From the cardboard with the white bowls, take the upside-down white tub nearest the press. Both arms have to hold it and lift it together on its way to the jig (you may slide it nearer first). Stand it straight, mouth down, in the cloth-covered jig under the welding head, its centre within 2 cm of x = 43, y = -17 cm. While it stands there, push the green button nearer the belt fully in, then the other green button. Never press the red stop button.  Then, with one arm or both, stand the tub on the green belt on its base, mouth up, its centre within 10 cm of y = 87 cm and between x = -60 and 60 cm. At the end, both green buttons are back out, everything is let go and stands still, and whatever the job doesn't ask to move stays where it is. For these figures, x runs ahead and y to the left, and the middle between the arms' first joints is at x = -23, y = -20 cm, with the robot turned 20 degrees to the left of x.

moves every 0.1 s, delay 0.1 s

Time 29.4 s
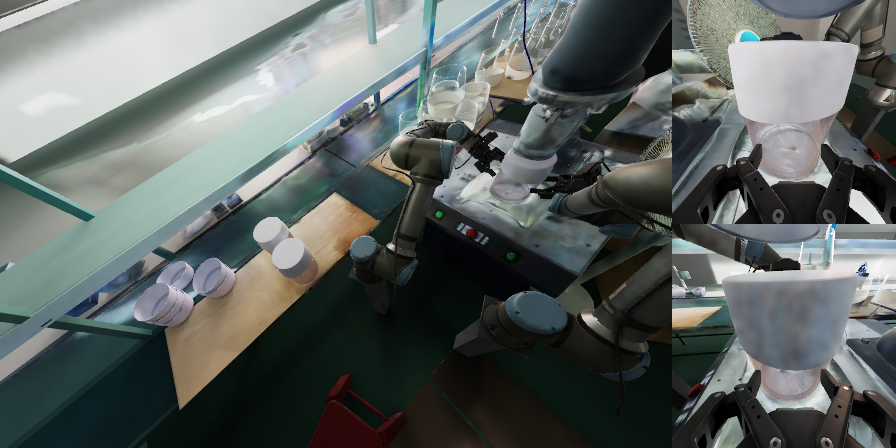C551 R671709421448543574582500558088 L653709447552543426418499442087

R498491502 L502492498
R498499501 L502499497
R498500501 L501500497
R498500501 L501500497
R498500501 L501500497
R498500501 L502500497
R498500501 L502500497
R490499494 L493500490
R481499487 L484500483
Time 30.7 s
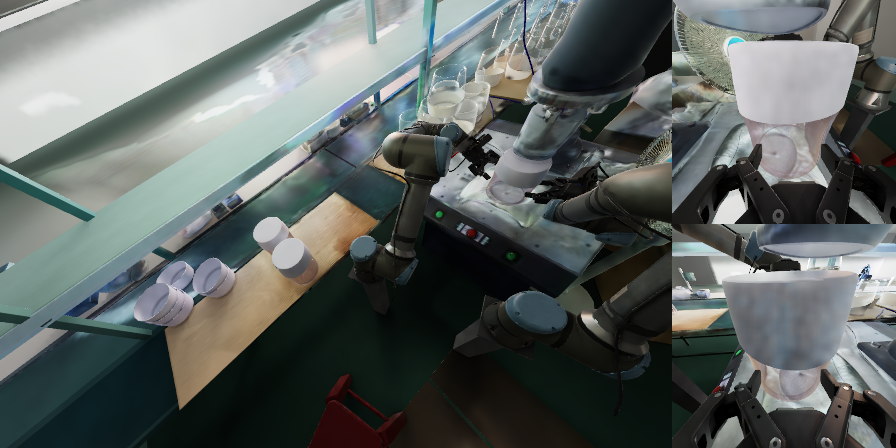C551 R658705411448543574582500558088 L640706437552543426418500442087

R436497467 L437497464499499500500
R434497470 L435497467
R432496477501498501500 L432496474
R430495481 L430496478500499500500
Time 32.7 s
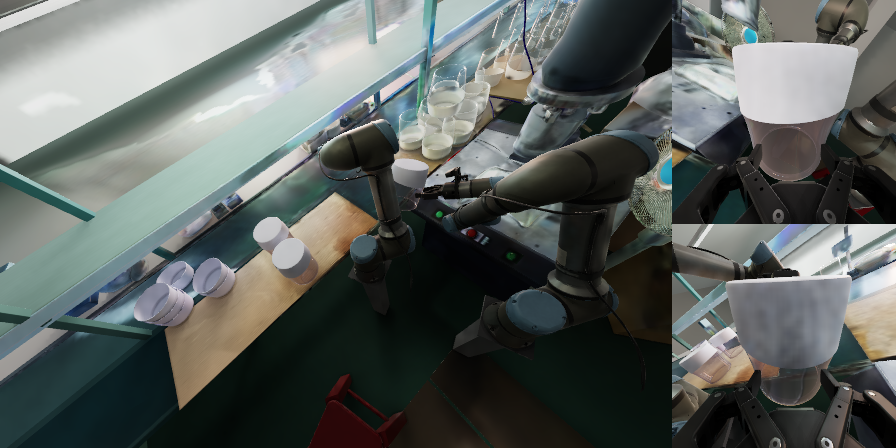C551 R549699428417533544555546570088 L524700447562534429445454430087

R498501499
hold
hold
hold
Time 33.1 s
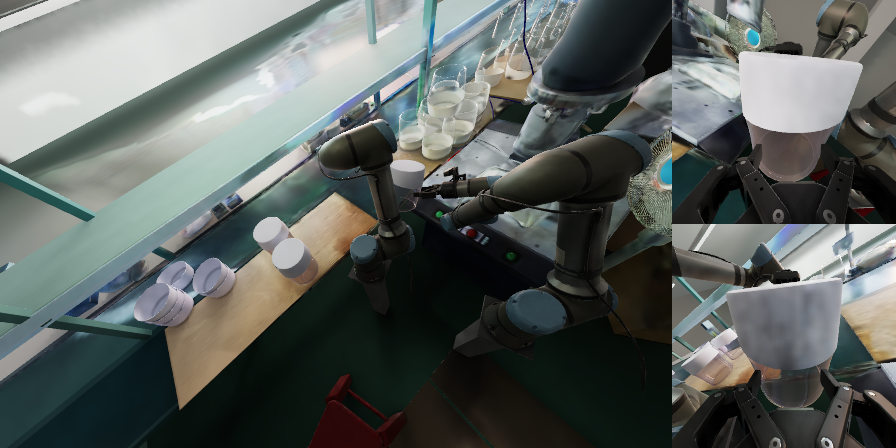C551 R548699429416533543554547570088 L523700448563533430446453430087

hold
R496500501496500504500 L497499500494499503500
R493499503491500509500 L494498501488498505500
R489499506487500514500 L491497502482496508500
R488498507486501516500 L490498503481495508500
R488498507486502516500 L490498503479494509500
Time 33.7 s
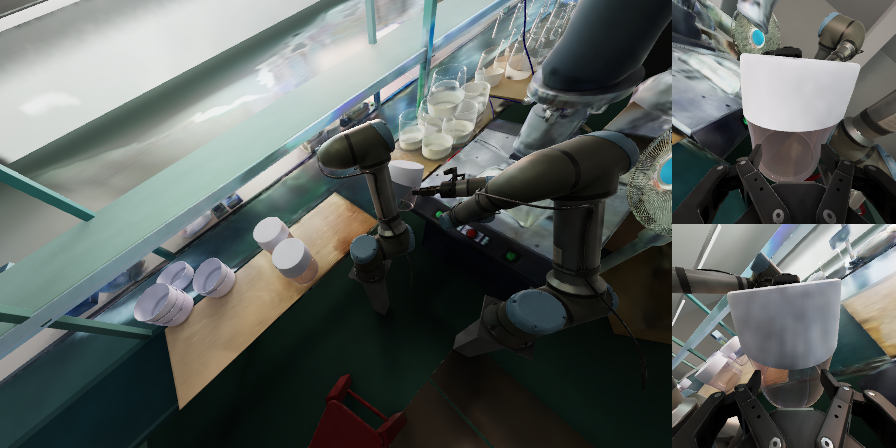C551 R545699430413527540548560563088 L521699449563528427452440436087

R489498507486502516500 L490498503479494508500
R488499506486503516500 L490497503479493508500
R488499506485503516500 L490497504480493508500
R488499506485504515500 L491498504480492508500
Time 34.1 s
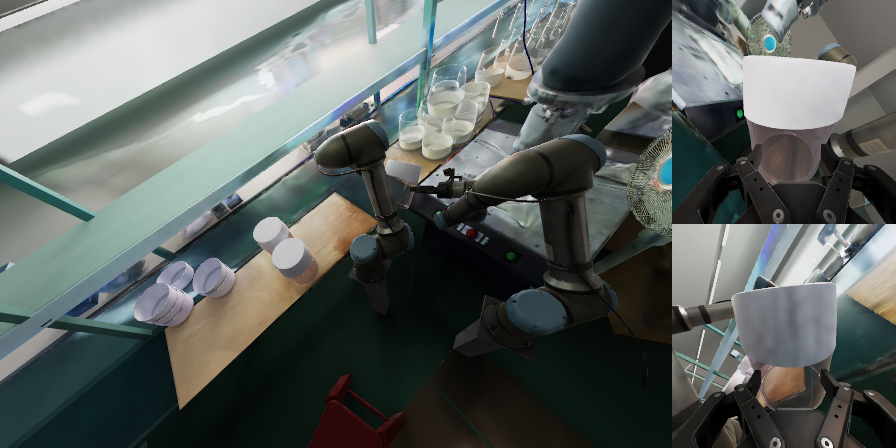C551 R542698433410516540536579550088 L517698450567516427465421450087

R489499508485504515500 L491498505480491508500
R488499508485505514500 L491498505481490508500
R488499508485505514500 L491498505481490508500
R488499508484505513500 L492499505481490508500
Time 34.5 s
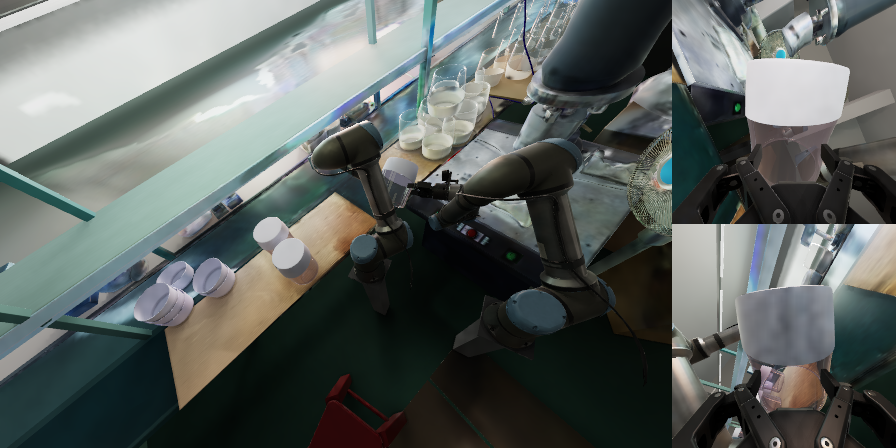C551 R538697435410506543522592532088 L513697452573507432479408468087

R488500508484505513500 L492499505481490508500
R489499508484505512500 L492499505481490509500
R489499508484505512500 L492499506481489509500
R490499509484506511500 L492499506482489509500
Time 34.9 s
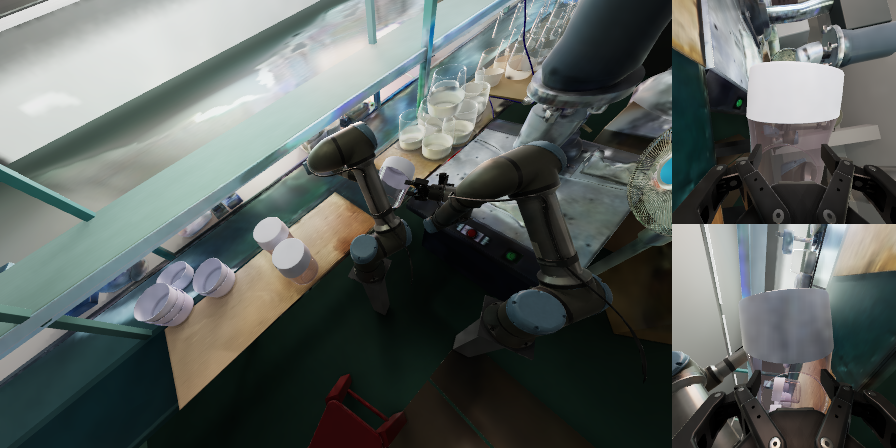C551 R535697439413501549508599511088 L510697454581501442493401488088

R489499509483506510500 L491499507483489510500
R489499509483506509500 L491499507483489510500
R490499509482505509500 L491499507483489511500
R491499510483505509500 L492499507483489510500
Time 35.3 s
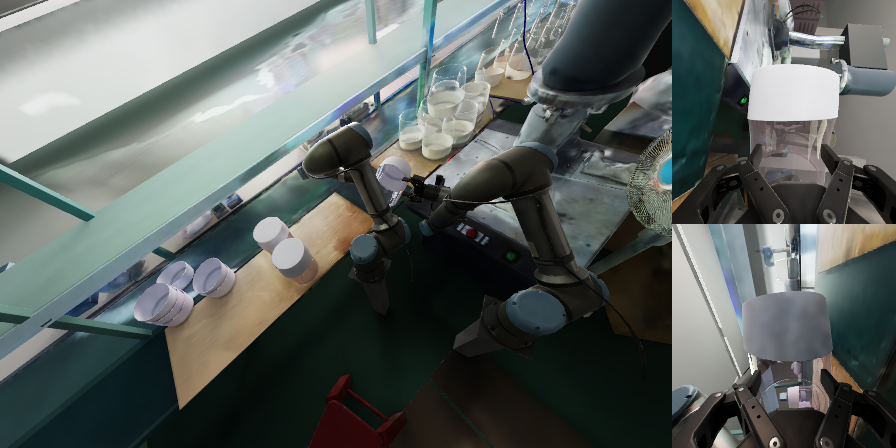C551 R532697442417501555495599490088 L507697457589501454506401509087

R491499511482504508500 L492499508483489511500
R490499512482504507500 L492499509483489511500
R490498512481504507500 L492500509484489512500
R491499512481504507500 L492500509484490512500
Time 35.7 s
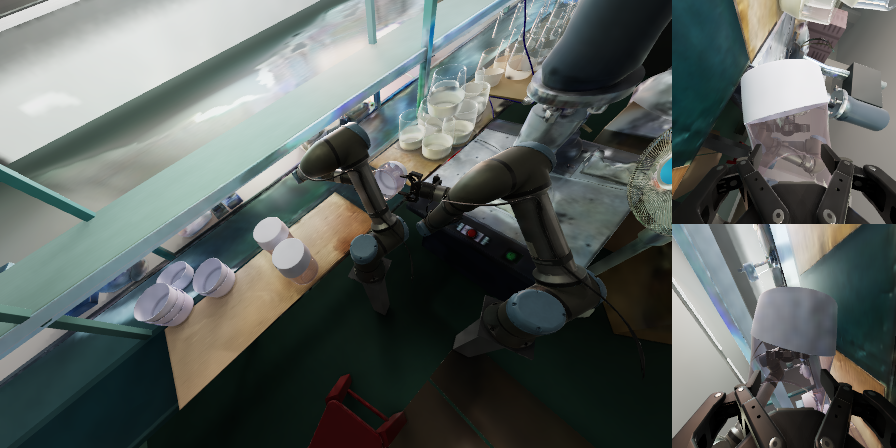C551 R530697446420506560484593468088 L504696460594506466517407531087

R491499512481503506500 L493501509484490512500
R492499512481502505500 L493501509483490511500
R491500512481501505500 L492502508483490511500
R492500511481500505500 L492502506483490512500
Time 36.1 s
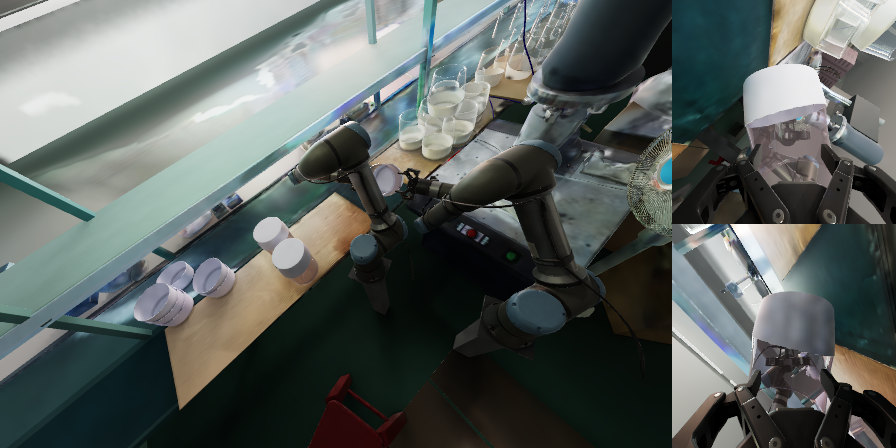C551 R527697451422515560475582448088 L501697464596515477525418552088

R492501511480500504500 L493503506483491512500
R494502510480499503500 L494504505483491512500
R493503510480499503500 L494506504482491511500
R494504509480497503500 L494507502482491511500
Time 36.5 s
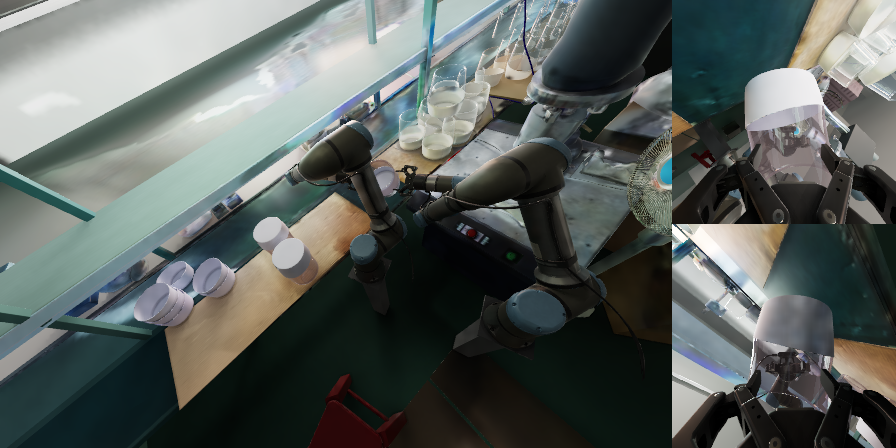C551 R526699455421526555471564429088 L498698466595526484529435571088

R494505508480497503500 L494507502482491511500
R495506507480496502500 L495508500482491510500
R496507507480496502500 L495510499482491510500
R497508506481495501500 L496511498483492509500
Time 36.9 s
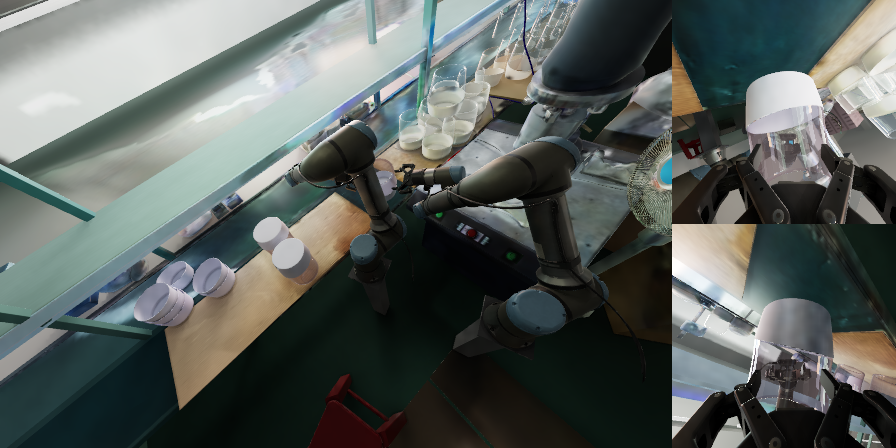C551 R524702458418536544472543414088 L495701467593536489527457586088

R497508505483494501500 L497511497484493508500
R498509504487495500500 L498509496487495506500
R498508503489496501500 L499508496489495504500
R497507502490497501500 L499508496490496504500
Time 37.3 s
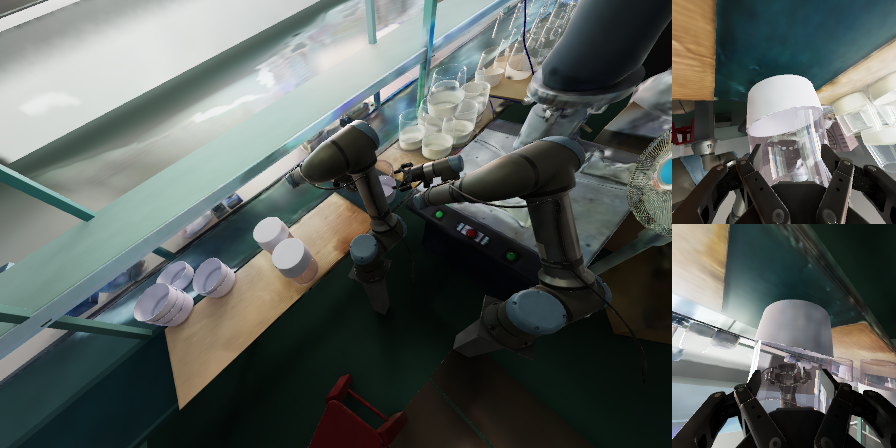C551 R524704460415543531478524406088 L494704467590543490522476594087

R497508502490497501500 L500508497491496503500
R498507503491497500500 L500507497491497503500
R498506502493497500500 L501505497493498502500
R498505502495498500500 L501506497494498502500
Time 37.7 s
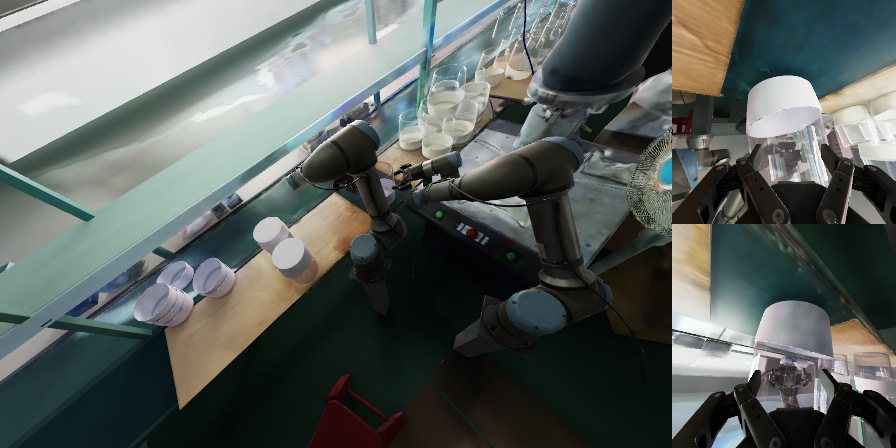C551 R523707461414546523481512403088 L493707466588546490518487597087

R498505501497498500500 L501506497496499501500
R498505501497498500500 L501506497496499500500
R498504501 L501505497497500500500
R498504500498499500500 L501505497497500500500
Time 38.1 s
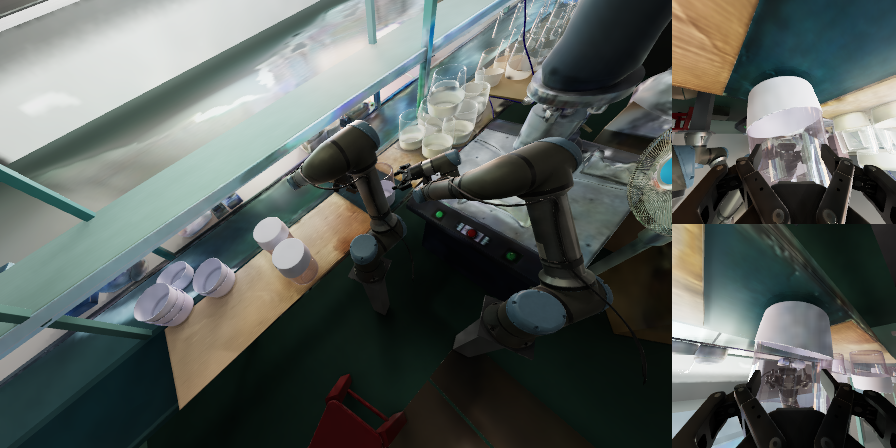C551 R523709461414547518483508402088 L493708466588547490516491598088

R498504500498499500500 L501505497497500500500
R498504501 L501504498497500500500
R498504501498499500500 L501504498497500500500
R498503501 L502504498
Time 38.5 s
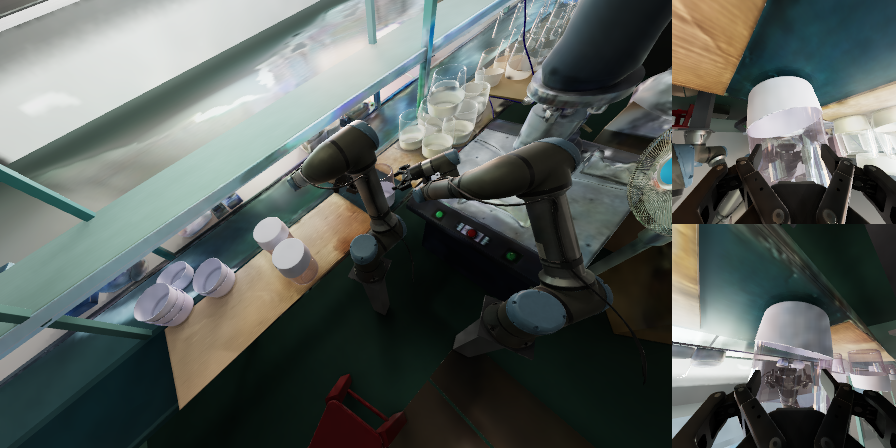C551 R523710461413547516484505401088 L493710466588547490515494599087

R498503500498499500500 L502504497497500500500
R498503501 L502504497
R498504501498499500500 L502504497497500500500
R498504501 L501504497
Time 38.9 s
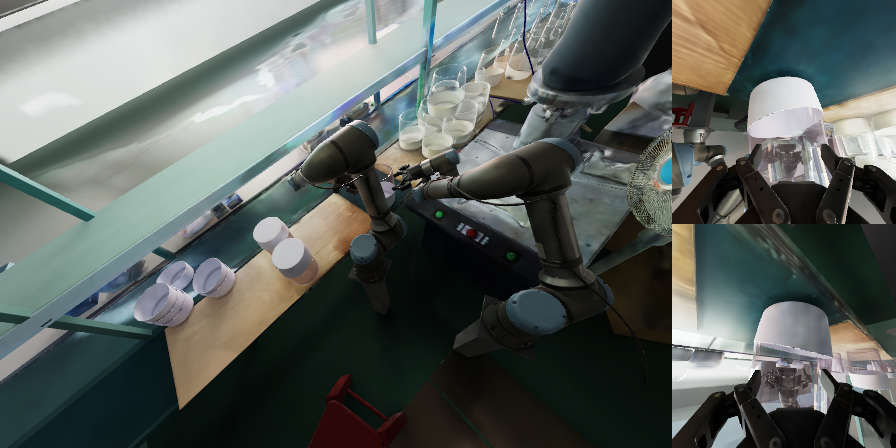C551 R523711461413547515485504401088 L493711466587548489514496599088

R498505500498499500500 L501505497497500500500
R498506500 L501505497497500500500
R497505502497499500500 L501504499
R498504501 L502504498498500500500
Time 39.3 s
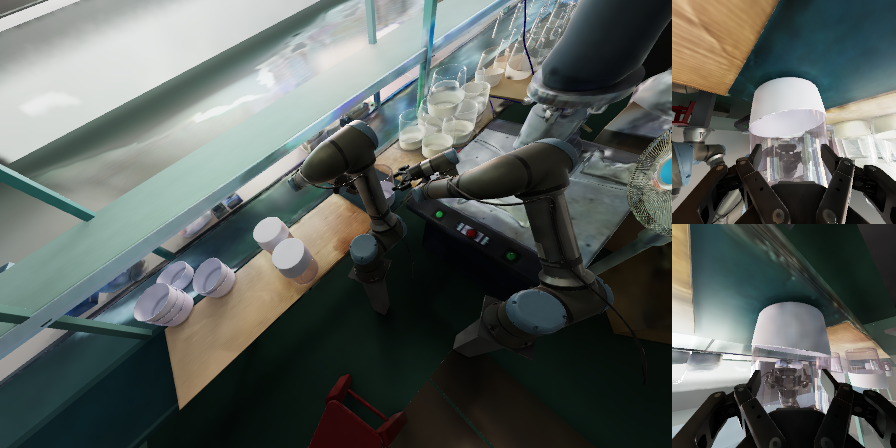C551 R523712462413548513486502401088 L492712466587548489514498599088

R498503500 L502503498
R498502500 L502502497
R498501500 L502501497
R498501500 L502501497
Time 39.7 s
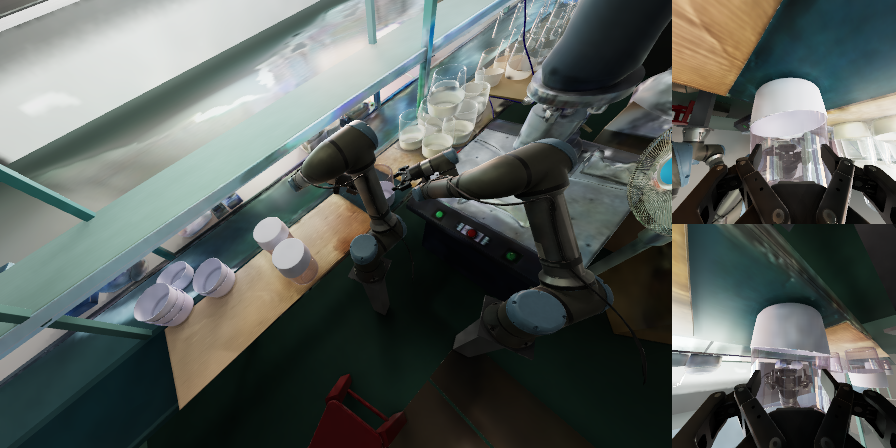C551 R523712462413548512486500401088 L492712466587548489513499599088

R498501500 L502501498
R498501500 L502501498
R498501500 L502501498
R498501500 L502501497
R498501500 L502501497
R498501500 L502501498
R497501500 L502501498
R498501500 L502501498
R508499498 L492498496499500503500
R519497496500500498500 L482496494499500507500
R540491486499504496500 L472480488501501517500
R553485478499507494500 L469467485503503525500
R560480467498511493500 L477452481506505532500
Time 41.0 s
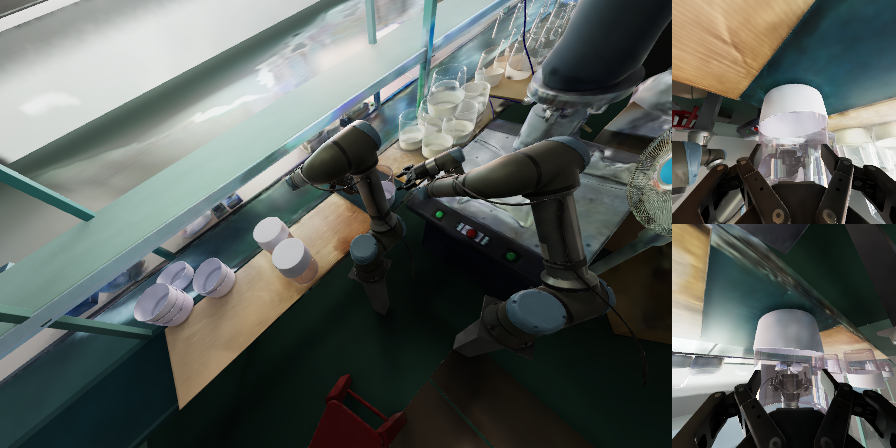C551 R531711459415551514484500401088 L486708463580559488514501599087

R557478463498513492500 L486450481506506533500
R554478457498515492500 L501451481507508532500
R552479455498515493500 L508456481506509531500
R551481452498514494500 L520464483508512530500
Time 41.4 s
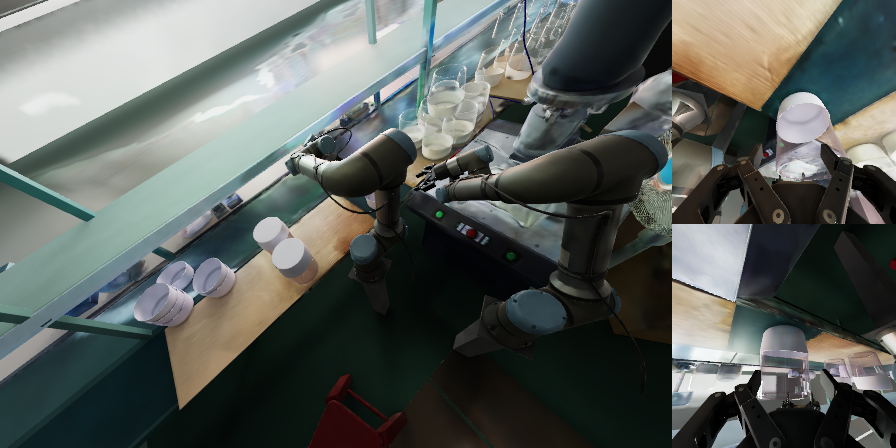C551 R552703445424559526467500405088 L482691456549586489522500597087

R551482451498513495500 L527469484509513530500
R551483450498512496500 L538478485510516528500
R551484449498512496500 L544483486510517527500
R550484449498513496500 L552491488512519525500
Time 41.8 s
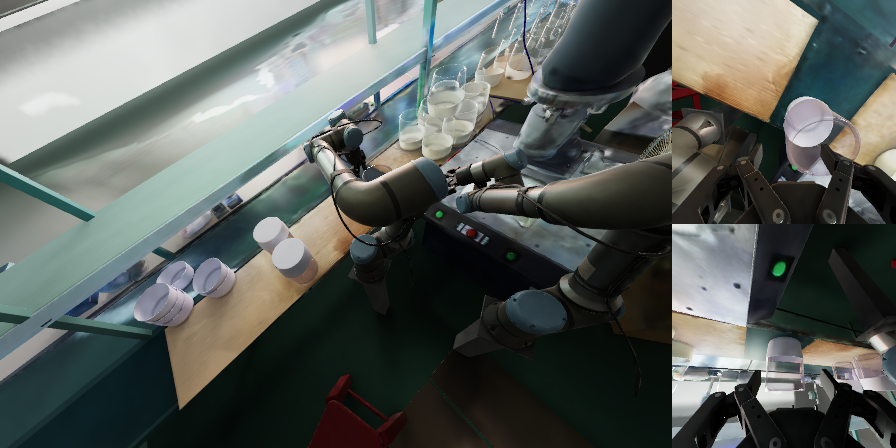C551 R571697427433564536452500412088 L492680450513599495539500592087

R550485449498513496500 L555494489513519524500
R549486450497512496500 L555503490515519523500
R548486450497511497500 L552510490516518523500
R537489461498509497500 L544527491518516522500
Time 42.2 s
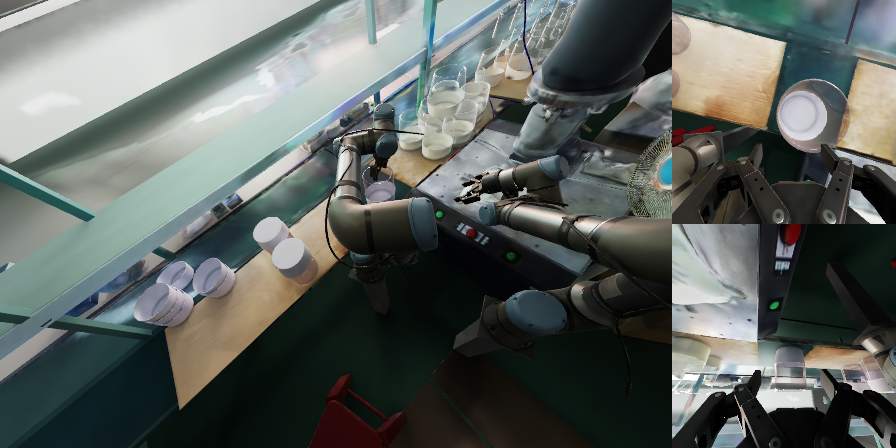C551 R588691408442569544439500421088 L512679446483598513560499580087

R528492471499507498500 L539537491519515522500
R513497487499503499500 L525555493519511520500
R505499494 L515564495518508519500
L502572499516504516500
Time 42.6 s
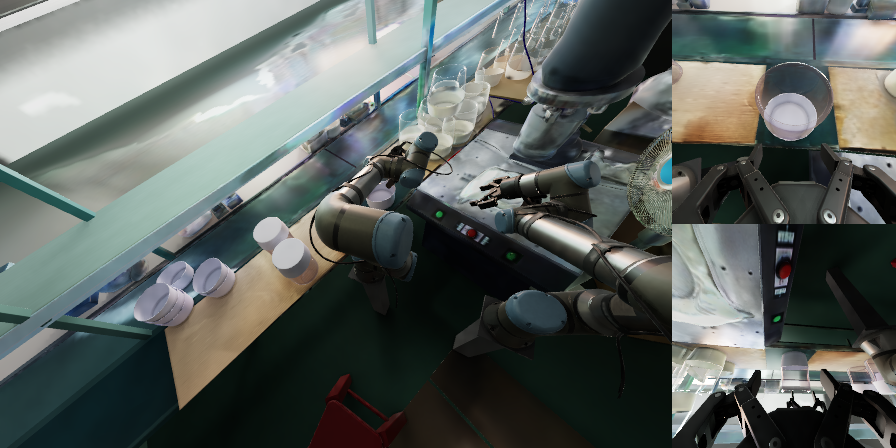C551 R598688399447571547433500426088 L524694443463584540573499568087

L498571502514504514500
L493569508512502511500
L491568511511502510500
L490553511508501507500
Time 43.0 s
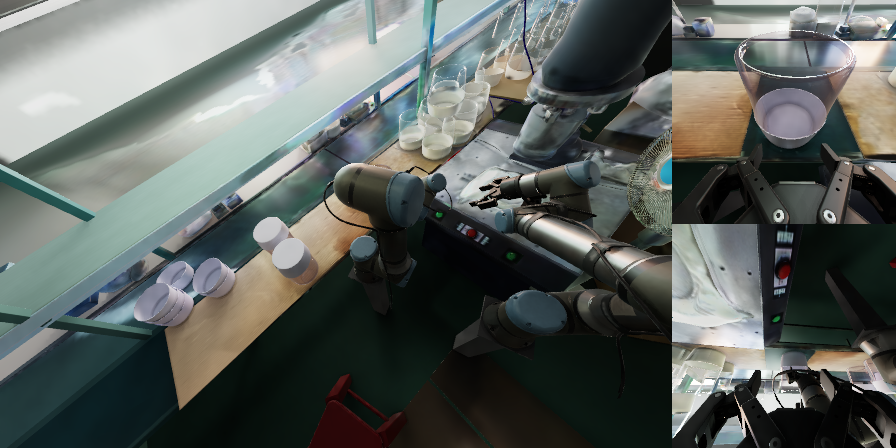C551 R597688398447571547433500425088 L524719445453568556576499565087

L491539508505501506500
L495518504502500503500
L498509502
hold
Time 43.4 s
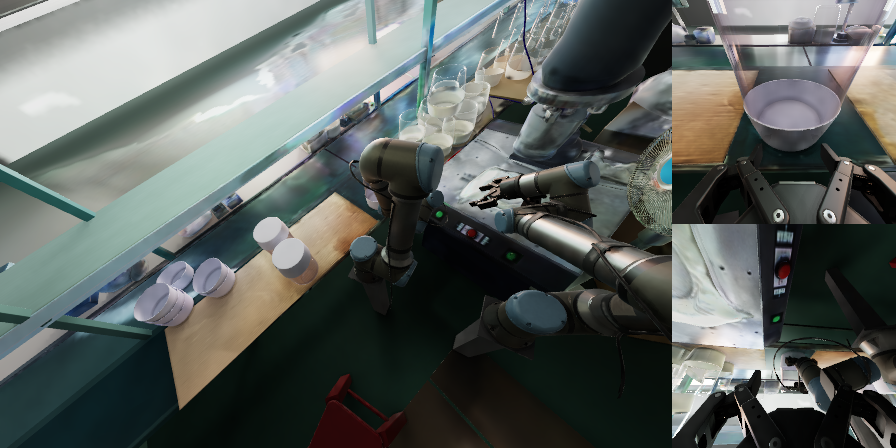C551 R597688398447571547433500425088 L521732447449561561576500565087

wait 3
L494500508
L488500515
L475500529
L468501537
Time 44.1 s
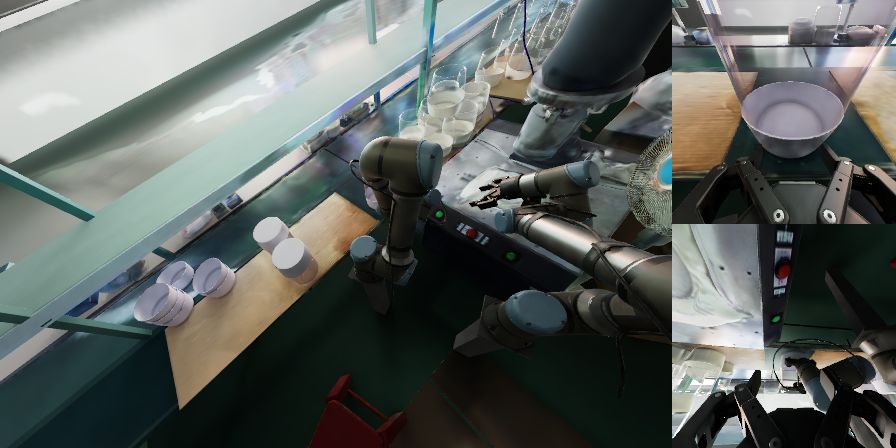C551 R597688398447571547433500425088 L518732451449561561576500564087

L458500548
L455500553
L451500556
L451501556
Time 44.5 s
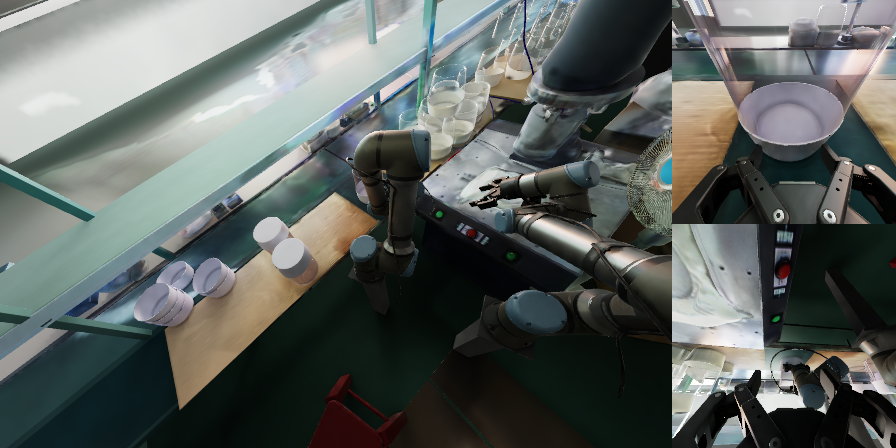C551 R597688398447571547433500425088 L504732468449561561576500565087

L451501556
L451500556
L452500555
L451500555
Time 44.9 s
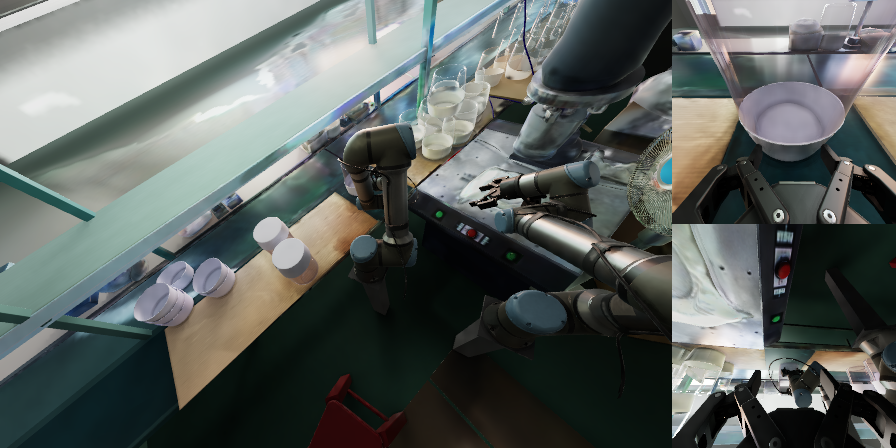C551 R597688398447571547433500425088 L487732489449561561576500565087

L453501554
L454501553
L459501547
L462500543
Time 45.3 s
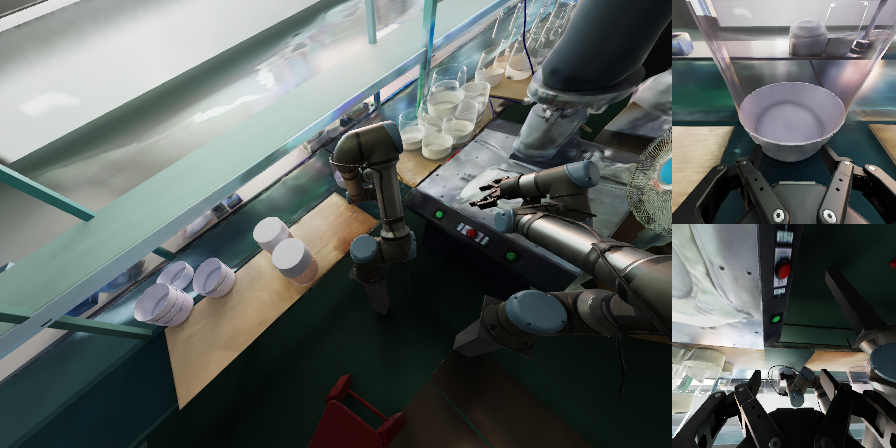C551 R597688398447571547433500425088 L470732508449561561576500565087

L465501539
L465500539
L466501538
L466500539
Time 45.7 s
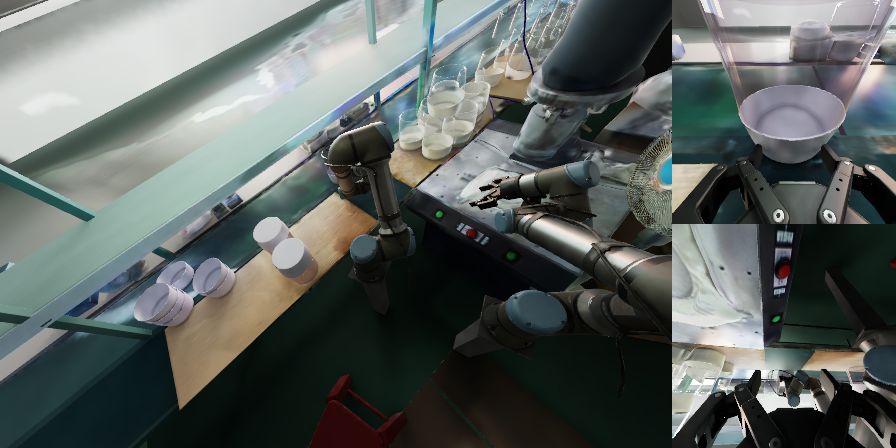C551 R597688398447571547433500425088 L457732523449561561576500565087

L465501539
L464501539
L463501541
L463501542
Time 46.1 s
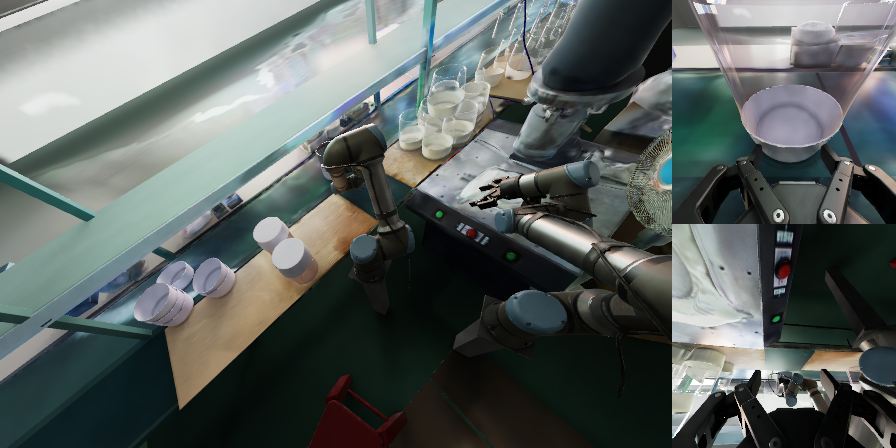C551 R597688398447571547433500425088 L445732538449561561576500565087

L468501536
L474501528
L486501514
L494501506
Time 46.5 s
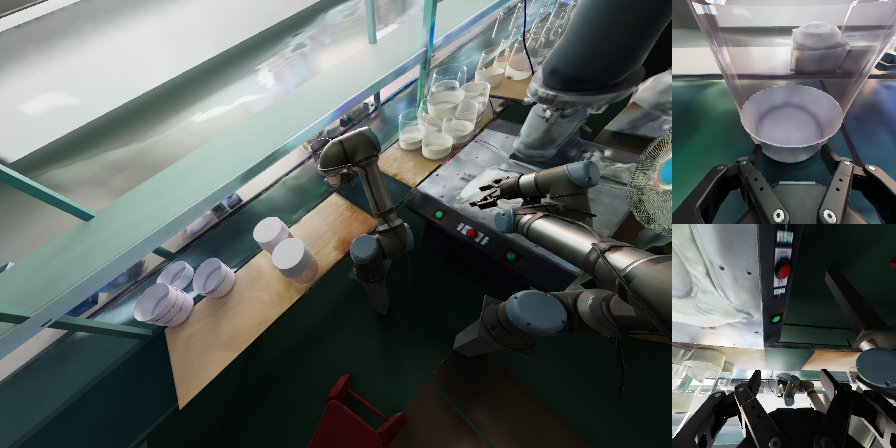C551 R597688398447571547433500425088 L435732550449561561576500565087

hold
hold
L506499491
L513496483
L528486468
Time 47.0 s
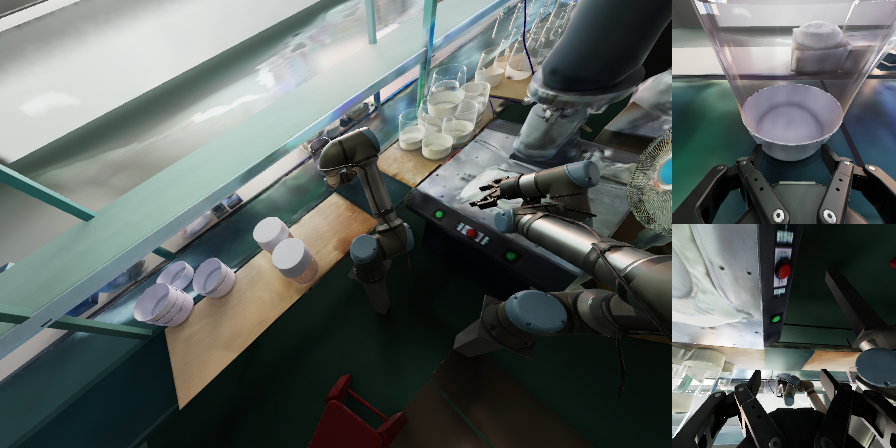C551 R597688398447571547433500425088 L435732549449561560576500565087

L537478459
L542470453
L540466454
L531470465
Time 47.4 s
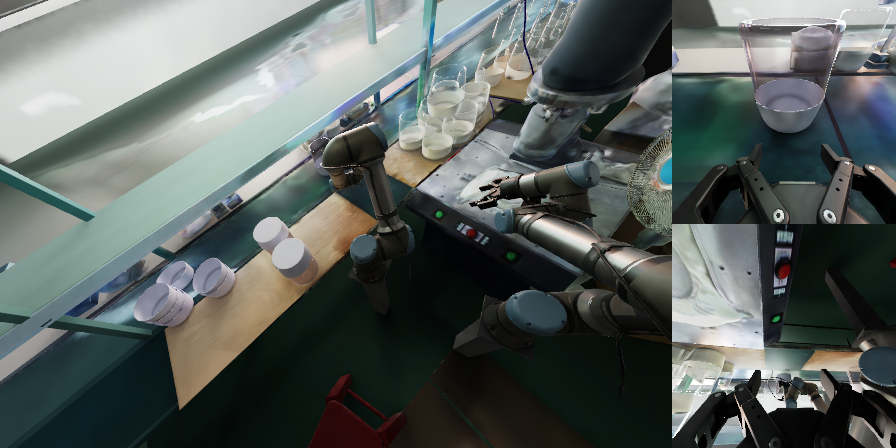C551 R597688398447571547433500425088 L448724535449561560576500565087

L522477474
L510489488
L504494494
hold
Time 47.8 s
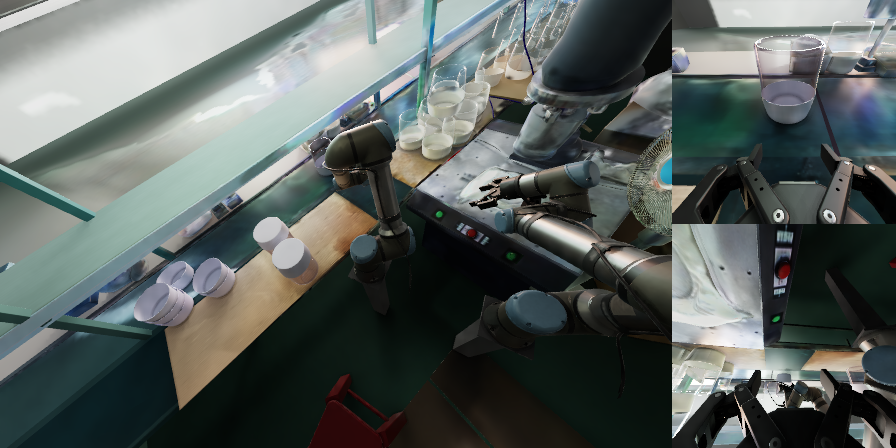C551 R597688398447571547433500425088 L455717526449561560576500565087

hold
hold
hold
hold
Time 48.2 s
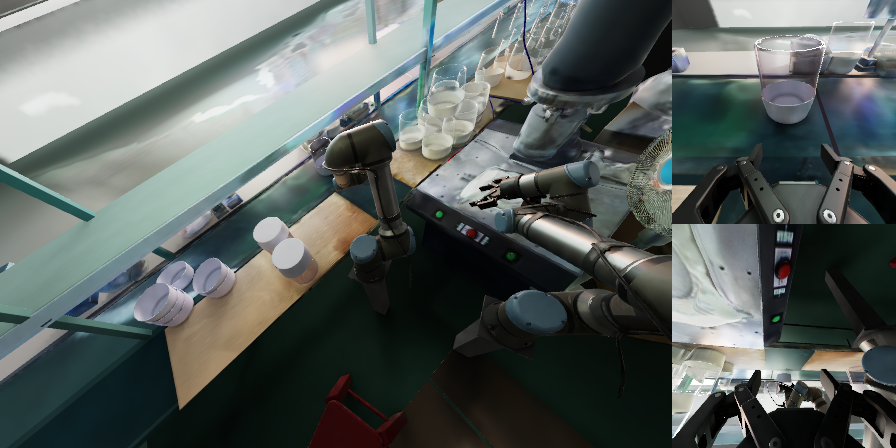C551 R597688398447571547433500425088 L455717526449561560576500565087

hold
hold
hold
hold
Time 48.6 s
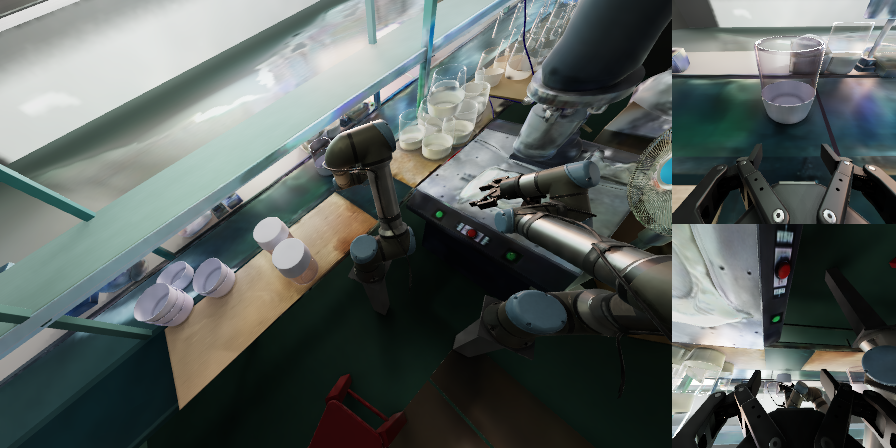C551 R597688398447571547433500425088 L455717526449561560576500565087

hold
hold
hold
hold
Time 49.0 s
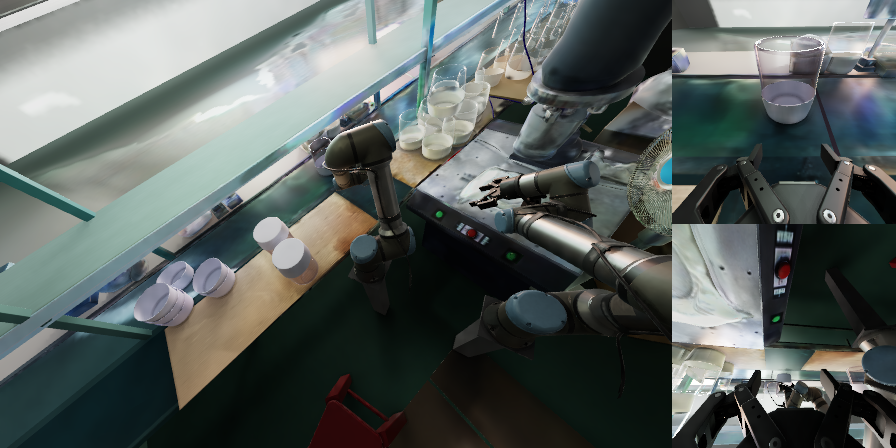C551 R597688398447571547433500425088 L455717526449561560576500565087

done
